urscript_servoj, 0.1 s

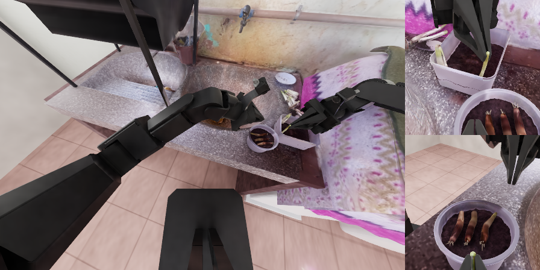R joints -70 67 89 -87 -8 70 -61, 428 -268 94, -27 93 -25, 96 29 3, 2. L joints 41 -11 -56 102 53 -23 -47, 441 -157 113, -1 -93 -38, -100 1 0, 1. Torso joints 60. Base. Camera 217 26 398, 50 0 -87, 0 -100 0
servoj([-1.2141, 1.1629, 1.5521, -1.5268, -0.1332, 1.2144, -1.0618]) # right
rq_move(249) # right
servoj([0.7107, -0.1948, -0.9842, 1.7770, 0.9242, -0.4049, -0.8210]) # left
rq_move(252) # left
set_torso([0.060])
set_base([0.000, 0.000, 0.0000])

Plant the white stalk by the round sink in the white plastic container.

servoj([-1.2093, 1.1625, 1.5546, -1.5251, -0.1308, 1.2117, -1.0632]) # right
rq_move(251) # right
rq_move(251) # left
